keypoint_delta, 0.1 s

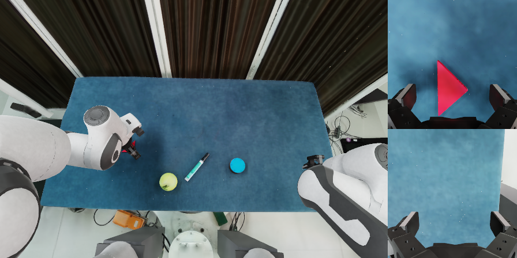R 399 737 94, 0 100 0, -2 0 -100, 85. L -264 850 242, 0 100 0, 70 0 -72, 85. Camera 869, 0 93 36, 100 0 0

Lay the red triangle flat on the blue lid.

R500500500500500500500500499 L500500500497500503503500497
